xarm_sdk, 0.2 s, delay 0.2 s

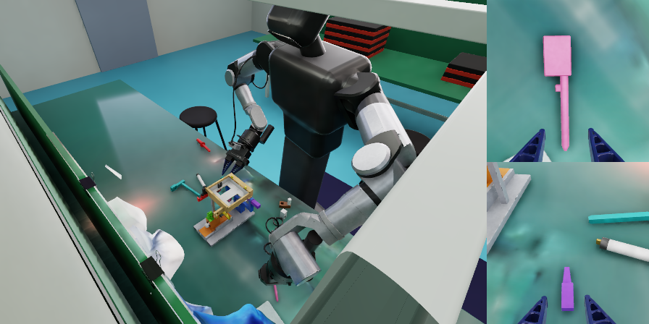R 269 -166 46, 84 33 -43, 36 -93 -1, 31. L 363 354 57, -11 -23 -97, -90 44 0, 36. Camera 644 618 871, -39 -65 -65, -86 51 0
right.set_servo_cartesian([268.5, -165.8, 45.7, -178.4, -64.8, 19.5])
right.set_gripper_position(254)
left.set_servo_cartesian([362.7, 353.7, 56.7, -179.9, -14.9, -116.1])
left.set_gripper_position(297)

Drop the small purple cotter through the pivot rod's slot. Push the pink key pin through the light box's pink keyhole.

right.set_servo_cartesian([277.0, -162.9, 27.7, -178.3, -64.8, 19.4])
right.set_gripper_position(264)
left.set_servo_cartesian([362.3, 346.6, 36.6, -179.7, -14.8, -116.3])
left.set_gripper_position(295)
